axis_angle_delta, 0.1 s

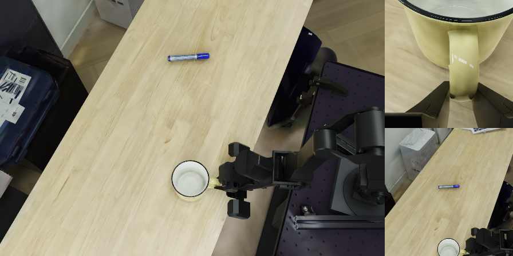R 346 82 42, 66 19 -73, 27 -96 0, 15. Camera 335 333 1057, 12 -35 -93, -95 -32 0

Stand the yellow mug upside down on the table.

position: 0.9 0.2 2.0; rotation: -0.19 0.97 0.12 0.2; gripper: 1.4
